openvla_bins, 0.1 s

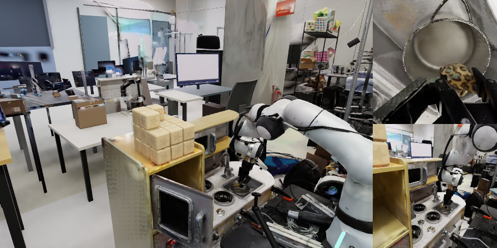R 337 374 1463, -23 93 27, 8 29 -95, 37. Camera 863, 0 -95 -33

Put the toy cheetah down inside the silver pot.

128 134 130 129 128 128 1
